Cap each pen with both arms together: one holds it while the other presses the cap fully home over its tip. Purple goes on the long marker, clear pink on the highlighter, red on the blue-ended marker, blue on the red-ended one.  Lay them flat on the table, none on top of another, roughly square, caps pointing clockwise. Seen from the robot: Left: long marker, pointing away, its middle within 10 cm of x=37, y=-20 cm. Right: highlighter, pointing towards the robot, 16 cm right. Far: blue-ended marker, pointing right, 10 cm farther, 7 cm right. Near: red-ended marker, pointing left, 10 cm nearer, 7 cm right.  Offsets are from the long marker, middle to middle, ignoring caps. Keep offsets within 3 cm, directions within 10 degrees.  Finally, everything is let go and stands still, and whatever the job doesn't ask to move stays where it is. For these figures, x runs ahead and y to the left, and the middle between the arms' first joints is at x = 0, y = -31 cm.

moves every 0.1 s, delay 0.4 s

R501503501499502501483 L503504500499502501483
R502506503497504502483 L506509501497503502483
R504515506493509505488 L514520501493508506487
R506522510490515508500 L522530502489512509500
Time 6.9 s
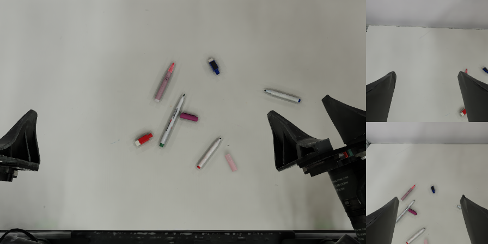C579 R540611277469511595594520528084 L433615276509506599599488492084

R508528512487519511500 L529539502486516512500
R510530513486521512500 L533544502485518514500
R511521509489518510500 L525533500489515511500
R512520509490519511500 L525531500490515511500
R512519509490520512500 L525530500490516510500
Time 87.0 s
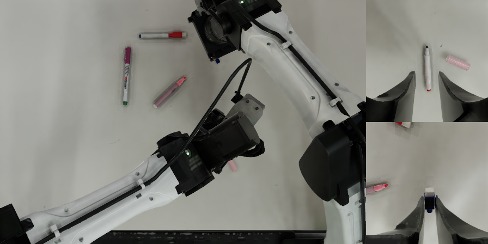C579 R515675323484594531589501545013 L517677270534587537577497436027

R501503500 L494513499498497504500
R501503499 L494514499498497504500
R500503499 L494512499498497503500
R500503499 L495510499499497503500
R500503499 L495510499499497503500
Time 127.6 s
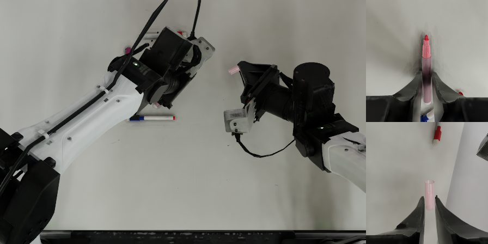C579 R528671311427546551477414545012 L492687304529591530571500429010

L514484495490507492490
L517485492484510490490
L519490489479512489490
L518500483475513490490
L517505476472514491490
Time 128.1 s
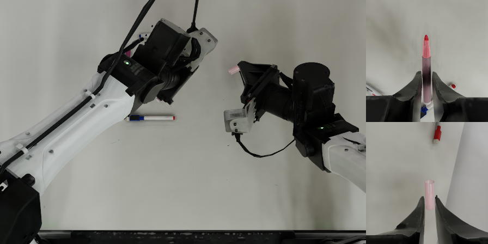C579 R528671311427546551477414545012 L495677305536587533570499428010

L516504474472515491490
L511501476477512493490
L509499478479510494490
L506498479481509495490
L506498483484507495490
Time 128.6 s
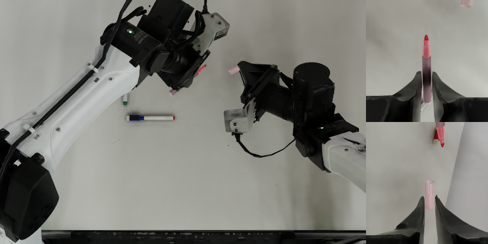C579 R528671311427546551477414545012 L503672305550585513559477423010

L504501486487505497490
L503502488489503498490
L505501492491502499490
L504501494493502499490
L503501494493501499490
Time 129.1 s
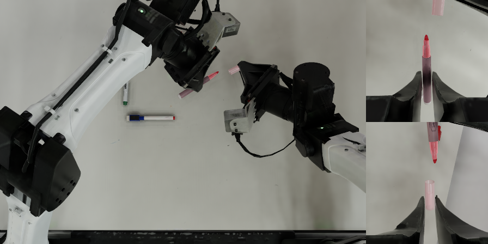C579 R528671311427546551477414545012 L508671302557582493548460422010

L503502493493501500490
L503502492494501499490
L503502492494501499490
L501503490493501500490
L501503490493501500490
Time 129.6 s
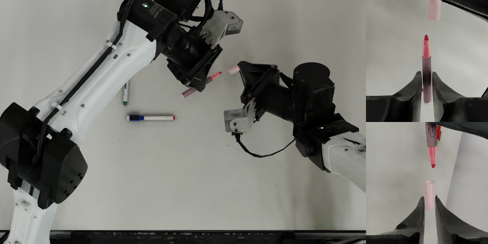C579 R528671311427546551477414545012 L510671303557581490547457423010

L501503490494501500490
L501503490494501500490
L501502492495501499490
L500502494496501500490
L500501497
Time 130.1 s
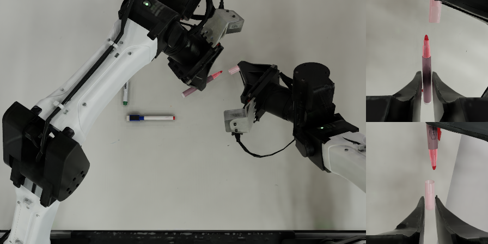C579 R528671311427546551477414545012 L510671303557581490547457423010

hold
hold
hold
hold
hold
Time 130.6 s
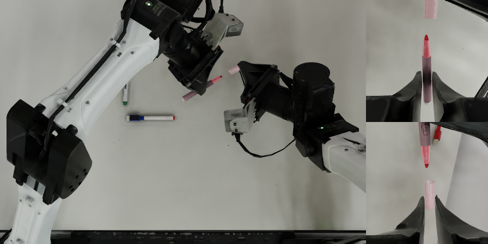C579 R528671311427546551477414545012 L510672301557581485546453425010

hold
R498501499
R495501498
R495502498
R493502497
R492503496
R494503497
R496503498
R499504498
R500504498
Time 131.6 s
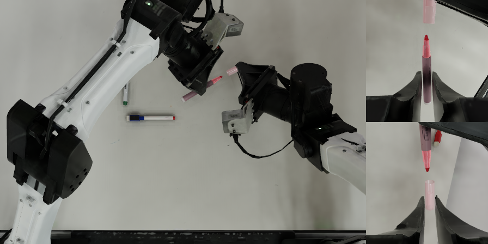C579 R527671310427546551477414545012 L510672301557581485546453425010

R500504498
R500505498
R500505497
R500505497
R500504497
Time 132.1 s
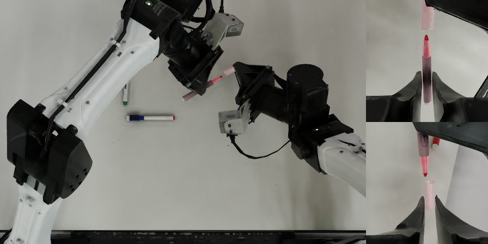C579 R526671310427546551477414545012 L510672301557581485546453425010

R500503498
R501502499
R501502499
hold
hold
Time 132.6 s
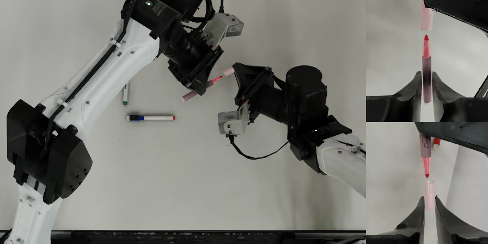C579 R526671310427546551477413544012 L510672301557581485546453425010

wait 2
R498499499
R495500497
R491500495500498500490
R487499493500496500490
R486499493500496500490
R485498492500495500490
R487498493500496500490
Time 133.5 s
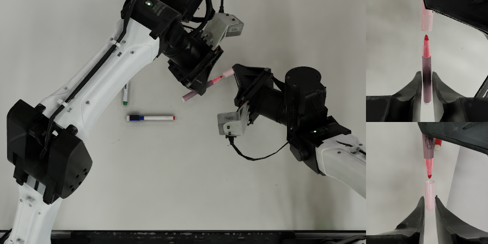C579 R526672309427546551477414545012 L510672301557581485546453425010

R489499494500496500490
R484499489499493502490 L506497504502500497490
R479498483498490503490 L511494508505501495490
R474498478497486505490 L516491511507501492490
R470497473496484506490 L519488513508502491490
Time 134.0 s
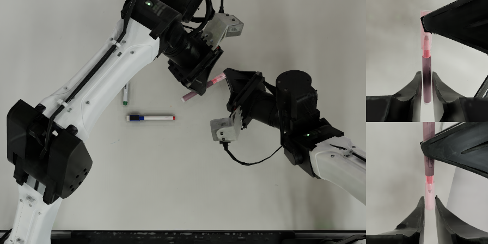C579 R521672307425546548475414543012 L510672301557581485546453425010

R467497470496482507490 L522487515510502489490
R467497470495482507490 L522487515510502489490
R465497467495480507490 L525485517511502488490
R465497466495480507490 L526484518511502487490
R464496464494478508490 L528483519512503486490
R462496462494477508490 L529482519513503486490
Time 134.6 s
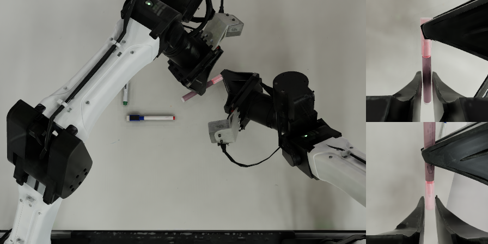C579 R519672306424546547474413543012 L510672301557581485546453425010

R460496459494476509490 L531481521513503485490
R458495457493475509490 L532480521514503484490
R457495456493474510490 L533479522515503484490
R457495456493474509490 L533479522515503484490
R457495456493474509490 L533479522515503484490
R457495456493474509490 L533479522515503484490
R457495456493474509490 L533479522515503484490
R457495456493474509490 L533479522515503484490
R457495456493474509490 L533479522515503484490
R457495456493474509490 L533479522515503484490
R457495456493474509490 L533479522515503484490
R463496461494477508490 L529482519513503486490
R468496467495481507490 L525484517511502488490
R478498478497487505490 L517489511507501492490
R489499489498494502490 L508494506504501496490
R493499494499496501490 L505497504502500498490
R498500499500499500490 L501499501501500499490
R498500498 L501499501501500499532
R497500498 L502499501501500499532
R497500498 L502499501501500499528
R497500498
R497500498
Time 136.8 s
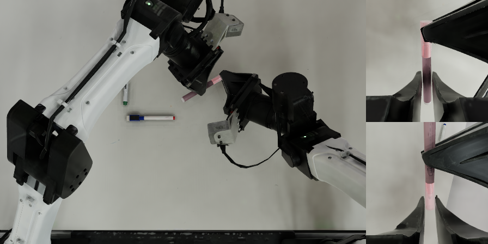C579 R519672306424545546474413543012 L510672301557581485546453425011

R497499498
R498499498
hold
hold
L496495499
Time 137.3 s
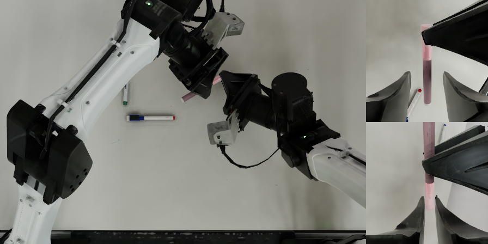C579 R518672305424545546474413542012 L511672301558580486546453424041

L493491500
R499500499498502501490 L488484501499500500526
R498500499497504502490 L484477501499500500526
R497501499493510504490 L476477499499498500519
R497501501490517506490 L470480497499495500500
R499500503490520507490 L460485492499492500500
R501498505490522507490 L454490489498490500500
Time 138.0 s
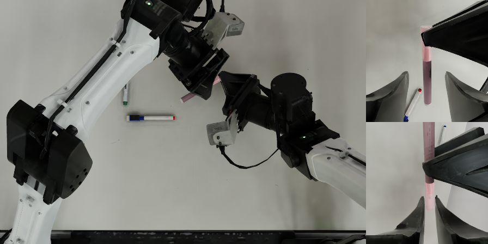C579 R518672305423545546474413543012 L510671301558580485545454424057

R504497507491522507490 L452494491499488500500
R505495508494518506490 L466497498500490499500
R505493509495517506490 L467499498500490499500
R504492509495518506490 L466500497500489500500
R502491509495519507490 L457502491499487500500
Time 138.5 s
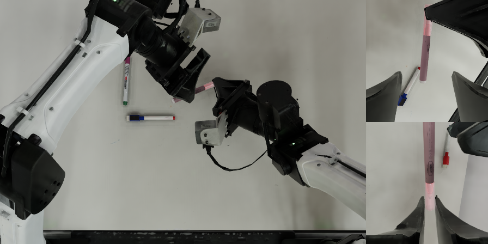C579 R515674303427548549485419556012 L498665299558581489551453428067

R500490508497516506490 L462499494499488500500
R501489510496517506490 L461498496500488500500
R501489511496518506490 L462499496500488500500
R500488511495519507490 L456504491498487501500
R499486512497516506490 L462504492497489501500
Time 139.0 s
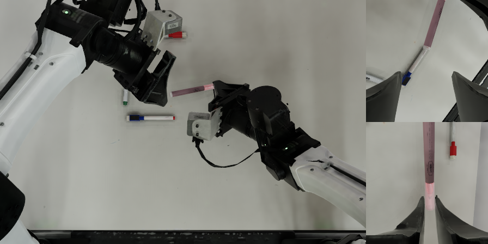C579 R515676302434550556499425566012 L484663297560580496559453434067

R499485513497517507490 L461502493498488501500
R499486514496518507490 L461502492498489501500
R498487513495519507490 L454504487497487501500
R497487512496516506490 L462503490497489501500
R499489512495517506490 L462504489497490501500
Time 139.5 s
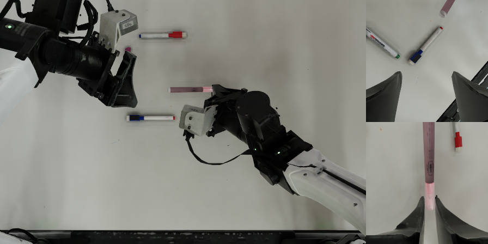C579 R514677301440552561512431571012 L469661296560580506567454442067

R500492510494517505490 L462505488497491501500
R499492510494519506490 L455507484496490501500
R499492510496516505490 L461506485496491500500
R499493510495517505490 L462505483496491500500
R500493510494518505490 L463505481495492500500
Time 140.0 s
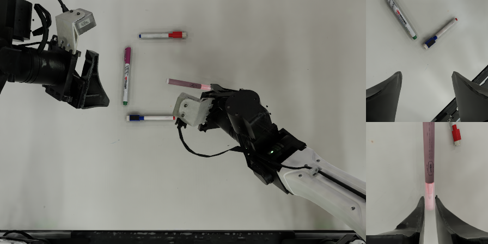C579 R513676302447554565527438574012 L455659294559579516575454452067

R498492510493520506490 L459506478494491499500
R497492510492523508490 L461505480494491499500
R497494508490526508490 L469506480494493498500
R498495508488528509490 L486506482494497497500
R499496507487529509490 L496507483494499497500
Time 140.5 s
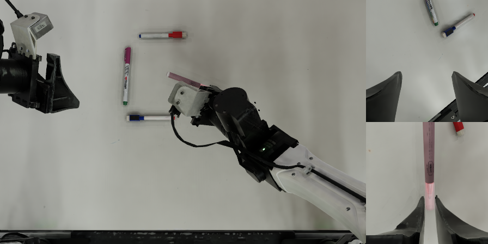C579 R512677302454558567541447574012 L439658293555580526582456462067

R500496506487530509490 L503507485493501497500
R501497505487531508490 L504507486494501497500
R500498503486531508490 L504507487494501497500
R501498503486530508490 L504506488494501497500
R501498502486530508490 L503506489495500497500
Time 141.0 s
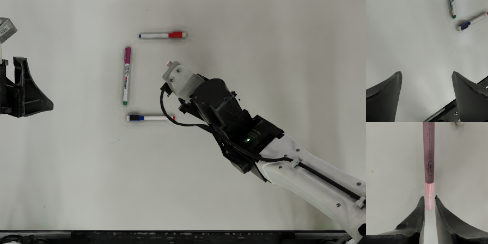C579 R509677302465565568563463568012 L428658291551580531585457470067

R502498502487530507490 L503504493496500497500
R502499502487530507490 L502503496498500498500
R502499502487530506490
R502498501487530506490
R502498501486530506490
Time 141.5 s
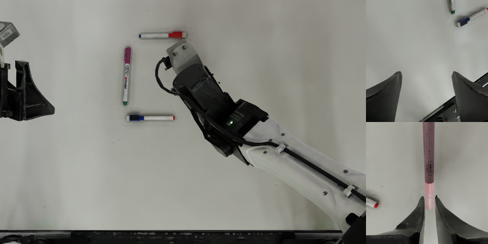C579 R507678302476573564583480553012 L429658289552580529585456470067

R503497501487529506490
R503498501487528506490
R505503499489523503490
R507507500490518501490
R510510501493513498490
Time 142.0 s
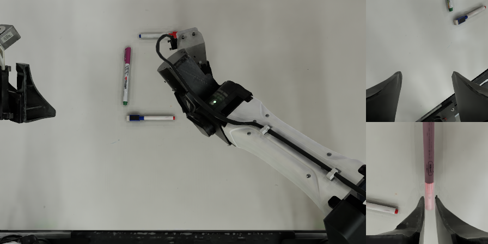C579 R504679301488583554597498525012 L429659288554580527584454471067

R510509503495509497490
R508506505498506497490
R507503507499504497490
R506501509500504497490
R506501509500503497490
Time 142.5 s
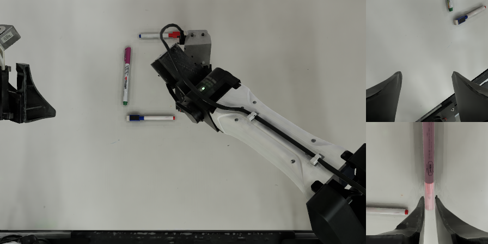C579 R503683299494590543600504505012 L429659288554580527584454471067

R506502509500503497490
R506500509501503497490
R507499508501503497490
R507500508501503497490
R507499508501503497490
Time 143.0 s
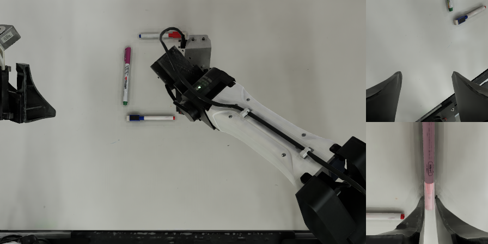C579 R504687298497591540600502503012 L429659288554580527584454471067

R507499508501503497490
R507499508501503497490
R507499507501503497490
R508499505501503497490
R507499503501502498490
R505499502
R503499501
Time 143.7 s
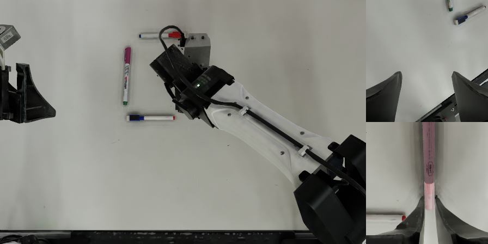C579 R504687299497591540600502502012 L429659288554580527584454471067

hold
hold
hold
R499500500500499500522
R499500500500499500522
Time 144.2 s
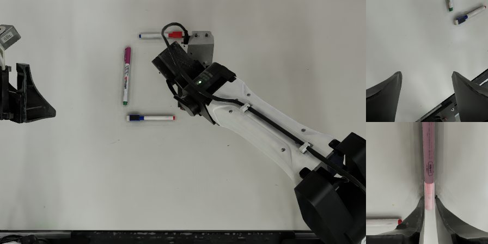C579 R505687300500591541600500500012 L429659288554580527584453471067

R499500500500499500520
hold
hold
hold
hold
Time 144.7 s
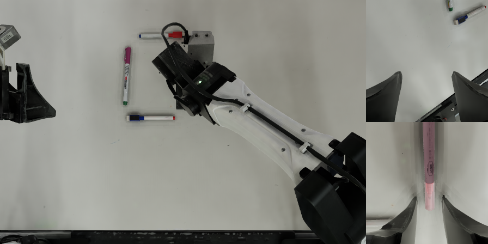C579 R506687300500591541600500500032 L429659288554580527584453471067

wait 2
R498494500501500501500
R498488501502500502500
R496477503504500504500
R495466504506500506500
R495460505508500507500
R496454505508500508500
R509456499507503506535
R522462493504505504535
R536469487501507501525
R546474483498509499500
R548476481498510499500
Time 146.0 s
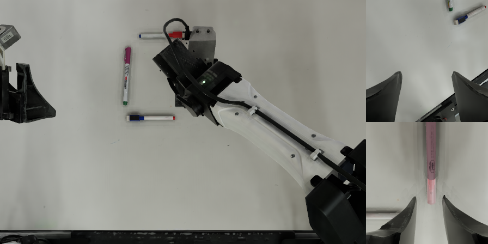C579 R505681301497589545600503500038 L429659288554580527584453471067

R536482484498508499500
R535482482498508499500
R536482482498508499500
R543482479497510499500
R536483482498509499500
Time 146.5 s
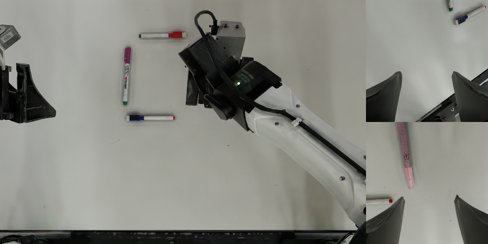C579 R517671298500589545600504493068 L429659288554580527584453471067

R532483484499508500500
R528487484499507500500
R529490483498507499500
R527490484498507499500
R522490486499506500500
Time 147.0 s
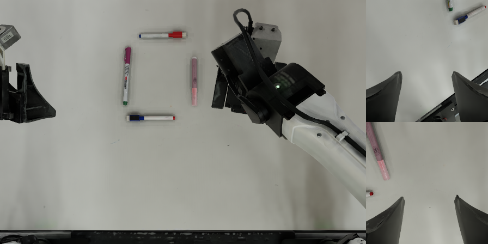C579 R529665294505590543599502484068 L429659288554580527584453471067

R519492487499505500500
R517494487499504500500
R515495489499504500500
R513495489499503500500
R513495489499503500500
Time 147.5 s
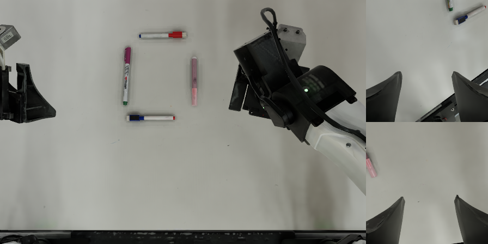C579 R537662291508591541598501479068 L429659288554580527584453471067

R513495489499503500500
R511496490
R508497491
R506498492
R505499492
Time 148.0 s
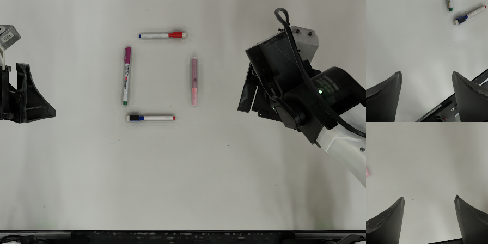C579 R541660289510591540597500476068 L429659288554580527584453471067

R504498494
R502498497
hold
hold
R499502500
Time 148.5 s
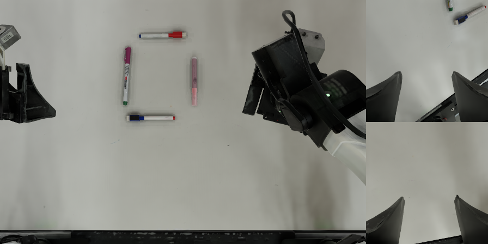C579 R543660287511591540597500475068 L429659288554580527584453471067

hold
hold
hold
hold
hold
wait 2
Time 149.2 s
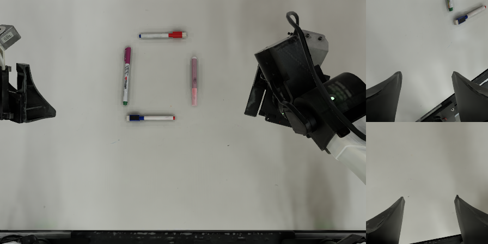C579 R543659287510591540597500474068 L429659288554580527584453471067

hold
hold
hold
hold
hold
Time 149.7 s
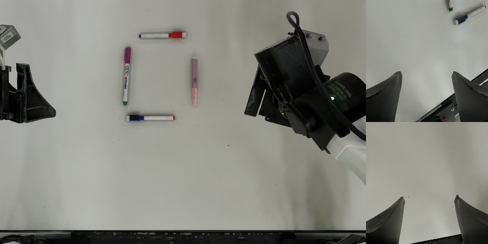C579 R543659287510591540597500474068 L429659288554580527584453471067

done
